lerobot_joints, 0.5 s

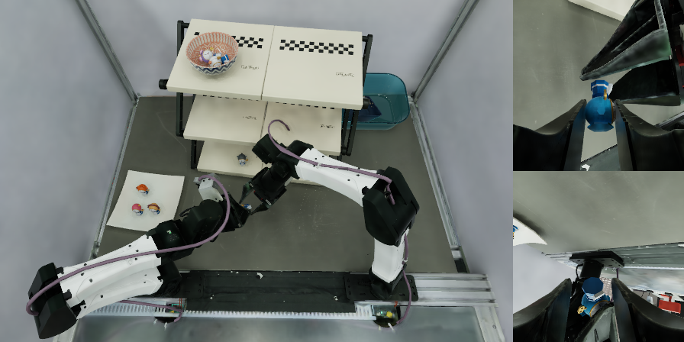R joints 48 108 86 -51 -22 91, 208 71 128, -11 45 -88, -66 -70 -27, 42. L joints -56 44 26 -13 -19 -56, 182 90 140, 72 -48 -51, -9 -79 61, 29. Camera -145 21 958, 49 3 -87, 2 -100 -3
{"right_j1.pos": 48.0, "right_j2.pos": 108.2, "right_j3.pos": 86.1, "right_j4.pos": -50.6, "right_j5.pos": -21.8, "right_j6.pos": 91.5, "right_grip.pos": 49, "left_j1.pos": -56.1, "left_j2.pos": 44.3, "left_j3.pos": 25.6, "left_j4.pos": -13.0, "left_j5.pos": -19.4, "left_j6.pos": -56.1, "left_grip.pos": 34}

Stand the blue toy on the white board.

{"right_j1.pos": 46.4, "right_j2.pos": 108.8, "right_j3.pos": 85.7, "right_j4.pos": -49.8, "right_j5.pos": -22.7, "right_j6.pos": 89.9, "right_grip.pos": 49, "left_j1.pos": -58.4, "left_j2.pos": 39.0, "left_j3.pos": 28.4, "left_j4.pos": -23.2, "left_j5.pos": -22.5, "left_j6.pos": -53.9, "left_grip.pos": 0}
